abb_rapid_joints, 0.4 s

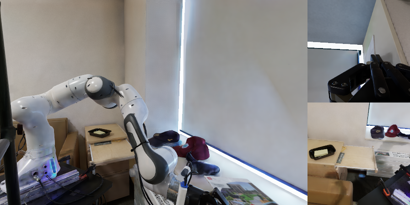R joints -57 66 -28 -82 -154 138 92, 111 -858 121, -3 -99 -11, -8 11 -99, 2. Camera -377 -814 531, 88 45 -13, 46 -89 1
MoveAbsJ [-56.8,65.7,-28.4,-82.5,-153.8,138.0,91.9], vmax, fine, tool0;
g_MoveTo 2.0;

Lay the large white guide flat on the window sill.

MoveAbsJ [-58.7,76.5,-26.4,-74.2,-149.7,131.0,93.6], vmax, fine, tool0;
g_MoveTo 0.5;
